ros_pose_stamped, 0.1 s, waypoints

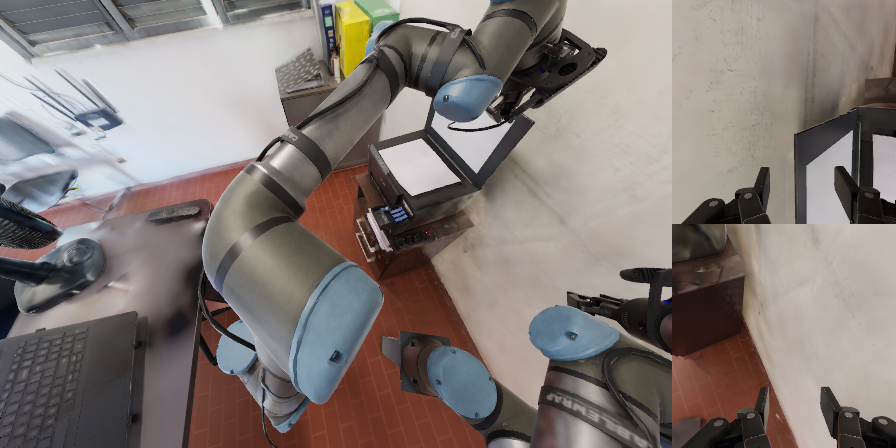R 195 -542 160, 42 -26 -87, -5 -96 27, 50. L 572 -371 367, 29 -61 -73, -32 66 -68, 59. Camera 75 -6 651, 46 11 -88, 12 -99 -6
right_pose: {position: {x: 0.1947, y: -0.5420, z: 0.1596}, orientation: {x: 0.966, y: 0.006, z: 0.219, w: 0.138}}
right_gripper: {position: 0.0500}
left_pose: {position: {x: 0.5720, y: -0.3715, z: 0.3665}, orientation: {x: -0.207, y: 0.908, z: -0.356, w: 0.080}}
left_gripper: {position: 0.0592}

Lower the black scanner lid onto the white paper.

right_pose: {position: {x: 0.1949, y: -0.5422, z: 0.1607}, orientation: {x: 0.966, y: 0.006, z: 0.218, w: 0.138}}
right_gripper: {position: 0.0504}
left_pose: {position: {x: 0.5856, y: -0.4000, z: 0.3365}, orientation: {x: -0.205, y: 0.907, z: -0.357, w: 0.083}}
left_gripper: {position: 0.0589}
